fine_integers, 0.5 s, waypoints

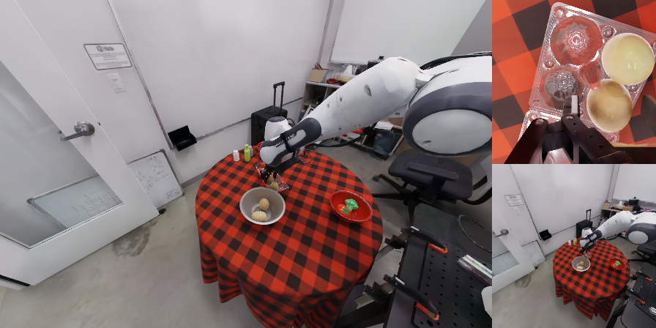R 729 -44 49, 3 0 -100, 11 99 0, 61. Camera 364 440 643, 59 -51 -63, -68 -73 -5
72862,-4392,4932,1706,31095,-53,6132

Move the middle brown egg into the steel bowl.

73269,-4434,4271,1741,31016,-23,6139
